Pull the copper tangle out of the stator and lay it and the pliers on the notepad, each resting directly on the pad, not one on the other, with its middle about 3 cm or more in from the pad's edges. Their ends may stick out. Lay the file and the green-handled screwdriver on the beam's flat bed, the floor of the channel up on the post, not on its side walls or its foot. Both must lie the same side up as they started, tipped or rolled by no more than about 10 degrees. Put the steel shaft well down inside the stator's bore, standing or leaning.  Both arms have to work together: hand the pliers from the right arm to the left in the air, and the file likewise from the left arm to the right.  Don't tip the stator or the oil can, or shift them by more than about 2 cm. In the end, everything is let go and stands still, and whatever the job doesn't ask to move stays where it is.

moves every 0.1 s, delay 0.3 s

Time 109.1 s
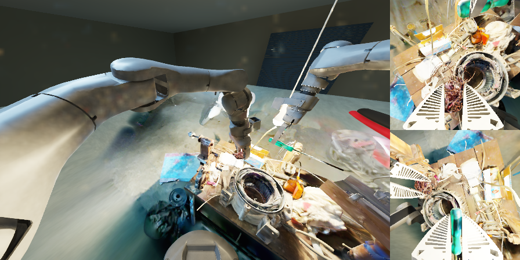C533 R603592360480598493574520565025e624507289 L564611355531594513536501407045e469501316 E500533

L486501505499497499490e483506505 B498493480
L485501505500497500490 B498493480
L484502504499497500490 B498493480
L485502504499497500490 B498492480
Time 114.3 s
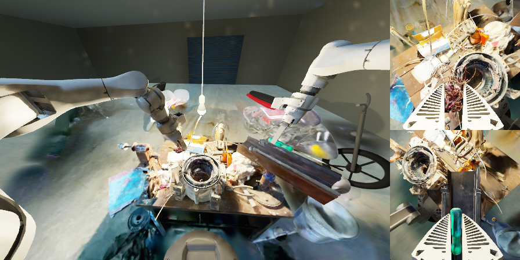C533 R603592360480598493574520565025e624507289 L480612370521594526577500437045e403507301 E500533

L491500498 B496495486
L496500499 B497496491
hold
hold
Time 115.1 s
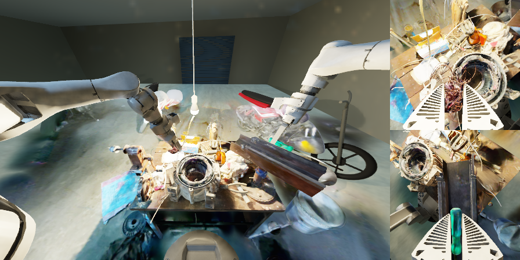C533 R603592360480598493574520565025e624507289 L474612369520594527580501440045e399508297 E500533

R487500507499498500490 B498495488
R483501508500497500490 B499494484
R484501508500497500490 B499493481
R484501508500497500490 B499492480
R483502508500497500490 B500492480
R483502507500497500490 B500492480
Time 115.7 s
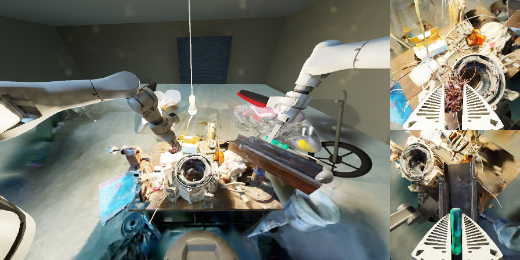C533 R598592363480598492572520567025e621506292 L474612369520594527580501440045e399508297 E500533

R484502507499497500490 B500492480
R484501507499497500490 B501492480
R482501507500497500490 B501492480
R482501507500497500490 B502492480
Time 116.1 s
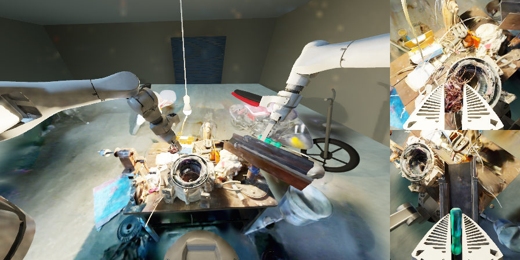C533 R591592366481598492569520570025e618506296 L474612369520594527580501440045e399508297 E500533

R483502507500497500490 B502492480
R483502506499497500490 B502492480
R483501506499497500490 B502492480
R482501507500497500490 B502492480
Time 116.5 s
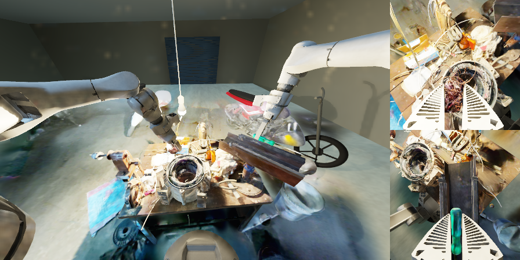C533 R585592369481598491566519572025e614506301 L474612369520594527580501440045e399508297 E500533

R481501506500497501490 B503492480
R482502506500497500490 B503492480
R482501506500497500490 B503492480
R482501506500497500490 B503492480
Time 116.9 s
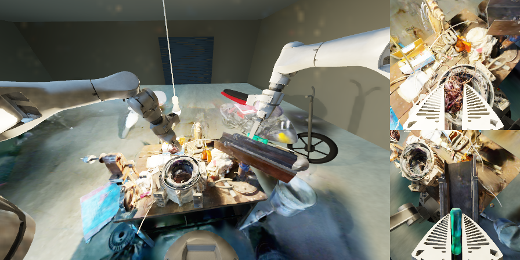C533 R578592372482598490564520575025e609506305 L474612369520594527580501440045e399508297 E500533

R482501505499497500490e488507510 B502492480
R481501505499497500490e488506510 B502492480
R484503505500497500490 B502492480
R484502505500497500490 B503492479
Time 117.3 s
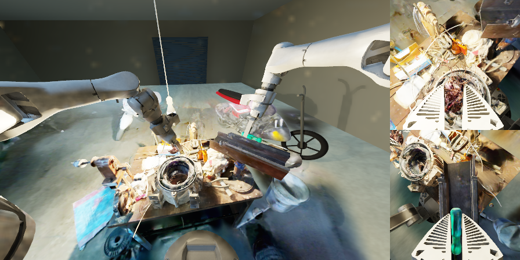C533 R570592374482598489561520577025e605506308 L474612369520594527580501440045e399508297 E500533

R483502506500497500490 B503492479
R482501505500497500490 B503492479
R482502504500497500490 B503492480
R481501504500496500490 B503492480
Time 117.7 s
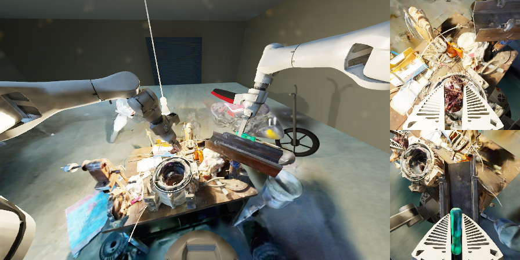C533 R564592376482598489558520579025e600507311 L474612369520594527580501440045e399508297 E500533

R480501503499496500490 B503492480
R483501503499497500490 B503492480
R482498506501497500490 B502492480
R483499505501497499490 B502492480
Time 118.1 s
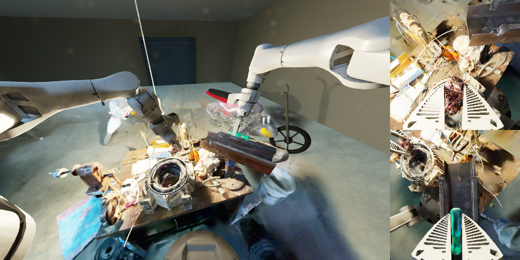C533 R556592378482598488554520582025e594507314 L474612369520594527580501440045e399508297 E500533

R482500504500497499490 B502492480
R480501503500497500490 B502492480
R483499505501496500490 B502492480
R482499505500496500490 B502492480
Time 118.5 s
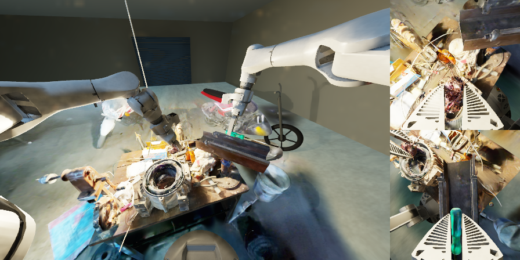C533 R550592379483598487551519583025e588506316 L474612369520594527580501440045e399508297 E500533

R483500504500497500490 B502492480
R488496505501497499490 B502493485
R497499502 B502495491
R500498502
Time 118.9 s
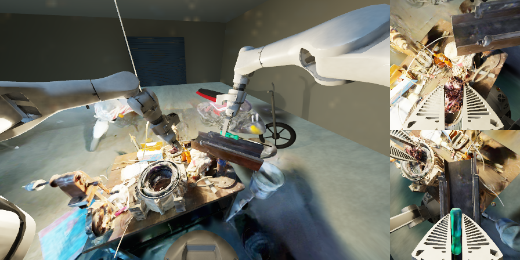C533 R543593380483597485548521585025e581505317 L474612369520594527580501440045e399508297 E500533

R501498502e503503500
R501499501e505504501
R503501500
R502501500
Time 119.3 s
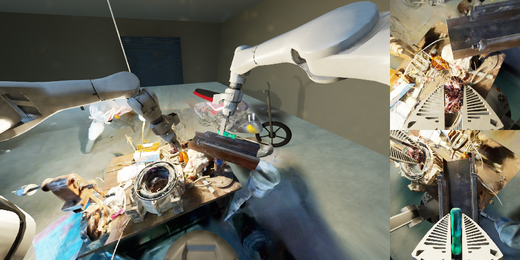C533 R539592381484598486546520586025e577503318 L474612369520594527580501440045e399508297 E500533

R499498502e503503501
R499498501e504504501
Re504505501
Re505505501
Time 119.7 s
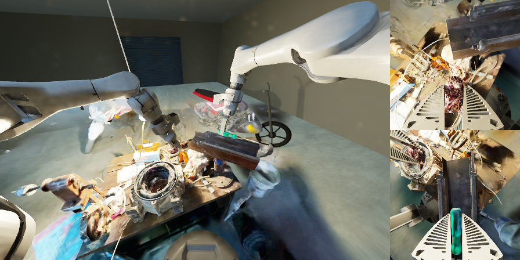C533 R540593381484598486546520586025e577503318 L474612369520594527580501440045e399508297 E500533

Re505505501
R499513499
R497527498500499500490
R495534495499498501490
R493534495
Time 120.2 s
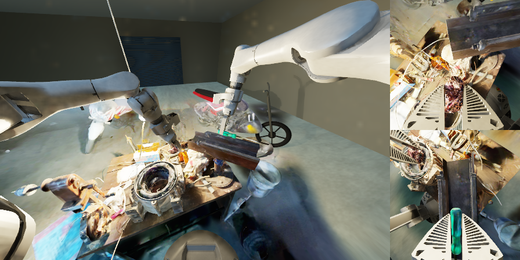C533 R539592381484598486546520586025e577502318 L474612369520594527580501440045e399508297 E500533

R493533495499498501490
R492531494 Le502492500
R493526495 Le502491499
R494523495 L502494506
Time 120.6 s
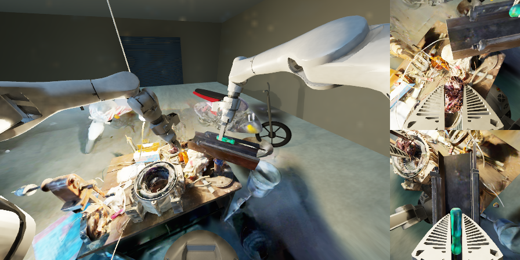C533 R539605381485598486545519587025e578507319 L474612369520594527580501440045e399507297 E500533

R494520495 L482504505500493500490
R494518495 L463511505499486500490
R495512497 L455513504498482499490
R496508497 L455513505499482499490
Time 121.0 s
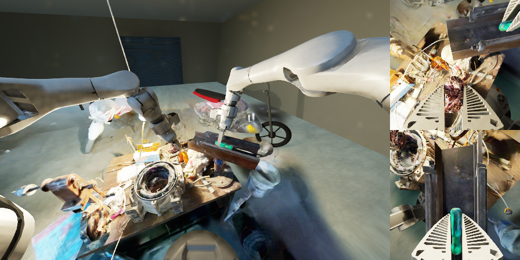C533 R537614379485598486544519588025e578511320 L473612369519594528581501441045e399506296 E500533

R496505498 L454513505499482499490
R495504498 L455513504498482499490
R496503498499499501514 L455513505498482499490
R496502499499499501510 L455513506499482499490
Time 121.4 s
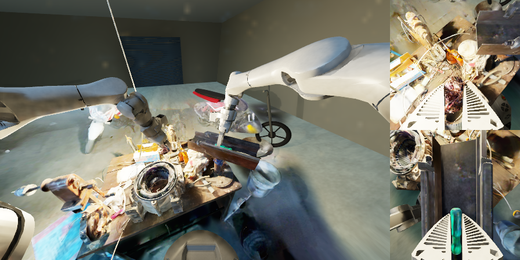C533 R537618379485598486544519588025e578513320 L458615372513594530591501458045e394508291 E500533

R498502500500499500509 L455514505499482499490
R500503500 L455514504499482499490
R500502500 L456514504499482499490
L456515505499482499490
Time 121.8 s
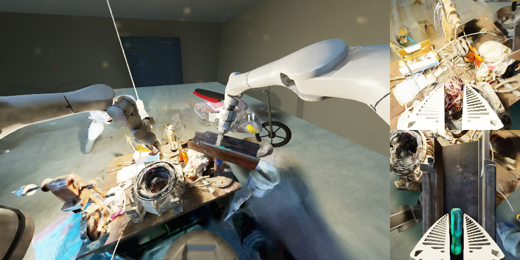C533 R535618378484598485543521588033e578514320 L437620374505595532599500484045e390511285 E500533

R502489502 L458518506499485500490
R504478503 L460521506499487500490
R508462508 L464525508499490499490
R509453510 L466529510499492499490
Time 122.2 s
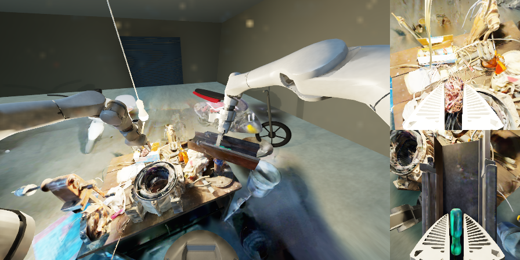C533 R535619378484598485543520588034e578514320 L421624377499595532600499506045e388513282 E500533

R503457501504497500540 L469534511499495500490
R496467490506493500540 L472537511
R485480471507487500522 L474538511
R478490459510483499500 L474539511
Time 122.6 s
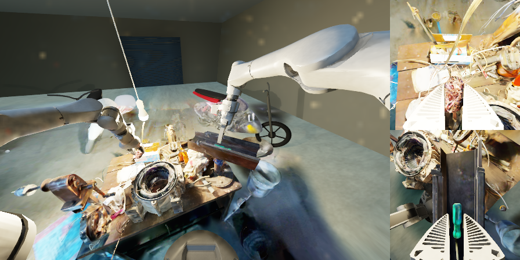C533 R538605379485598485542520589042e578507318 L405635381495595530598499521045e389516285 E500533

R475494451511481500500 L476540511
R476495450511481500500 L478540510
R476497451511481499500 L481539508
R475499451510481499500e516490487 L484538507
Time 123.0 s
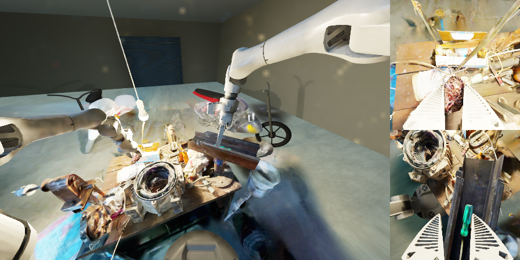C534 R532600367489599494523508597072e587493311 L394649386495595530597499522045e393521292 E500533

R479507459508484500500e512500495 L490538504
R487516469507487499500 L495538502
R490527481505491499500 L497535501
R491536488503494500500 L498532501
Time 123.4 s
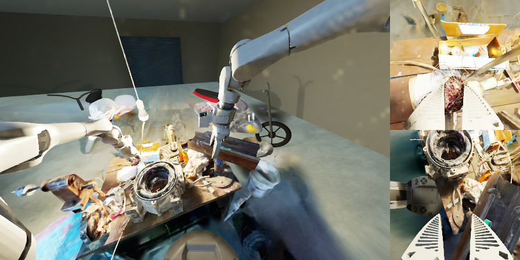C533 R522600348489599507496493600072e593485305 L388664389495595529597498523045e400529300 E500533

R494547498500497500500 L498526501
R498553504e495540522 L498521501
R499555510e496545521 L497513501
R500557509 L497507502
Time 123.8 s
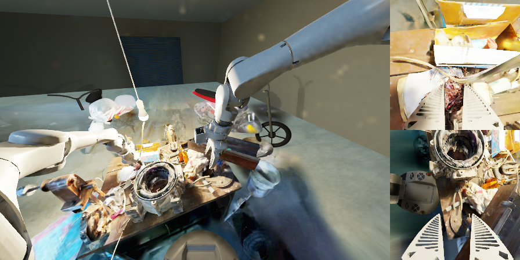C533 R518611343489598513484485598072e594490307 L387678389495596529597498523045e406537305 E500533

R500557510 L497501503501501501514
R499557510 L497498503501501501514e498500499
R499556510 L497498503501501501513
R499557510e493548508 L495499500
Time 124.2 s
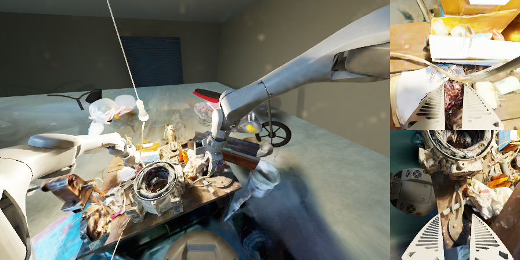C533 R517629348489599513484485598072e592503314 L387683389495596529597498523045e409542307 E500533

R500535505e497533504 L496499501
R500514496 L497498502
L497498502
L498498502
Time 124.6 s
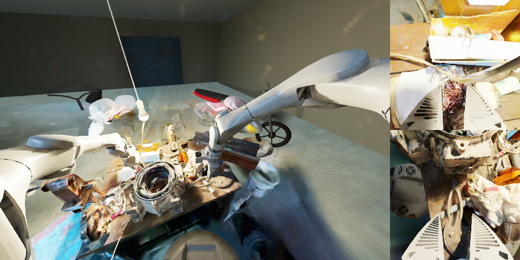C533 R517651354489598513484485597072e588520318 L387683389495595529597498523057e409542306 E500533

L499498502
hold
hold
hold
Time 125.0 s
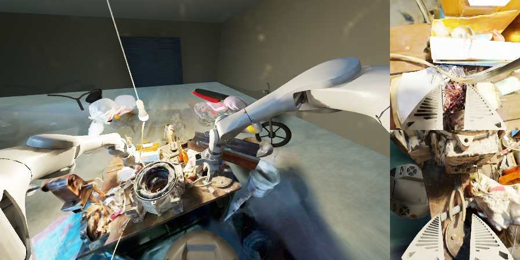C533 R517655353489599512484487598072e588523318 L387683389494595529597499522057e409542306 E500533

hold
R498514503 L501487496
R496527505501499500500 L502474492
R493535502 L502463492500503500495
R495537500 L502459492500506501495
R496535500 L500456494500509503500
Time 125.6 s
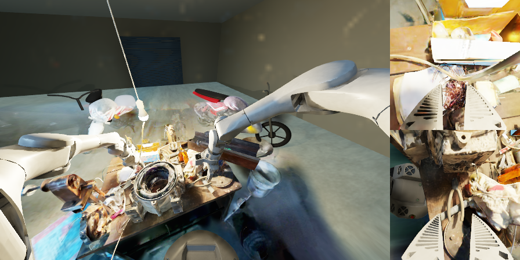C533 R517656354489599513484486598072e587524319 L387681389494595529598500522057e407540305 E500533

R496533500 L500455494499511503500
R496528499 L500453494499511503500
R497525498e494523498 L501453494499512504500e484480478
R499517498e497518498 L502453494500512504500e486483478
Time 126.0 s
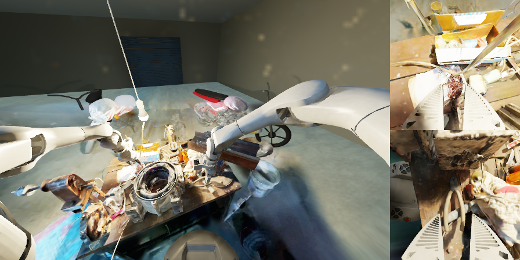C533 R514669356489598513484485597072e583534319 L388666385494595530599502514052e397529297 E500533

R499511497 L501458489498512503500
R501505498499500500460 L501456491499512503500
R499502498500499500460 L502452495500512504500
R498500499500499500460 L501471497500507502500
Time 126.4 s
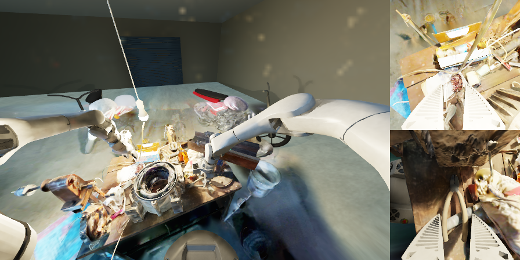C533 R513678357489598513483485597072e581542319 L388646383494595530599508494052e391519288 E500533

R499500499500499500460 L501489500
R499500499500500500460
hold
hold
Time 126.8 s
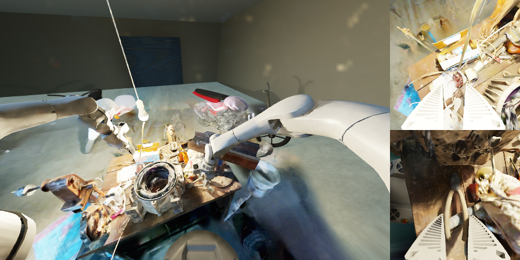C533 R513679357489599513483485597059e581543319 L388632381494595530597512481052e388514283 E500533

hold
hold
hold
hold
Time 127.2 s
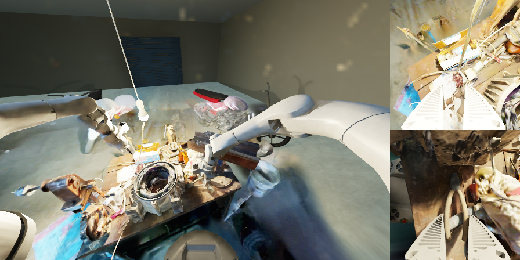C533 R513679357489599513483485597059e581543319 L388632381494595530597512481052e388514283 E500533

R502489498 L520492492498509500500
R503478497 L540485485497518500500
R504465500 L549481483498522499500
R504458501 L549481482498522499500
R504453501 L549481482497522499500
R505451500 L549481482497522499500
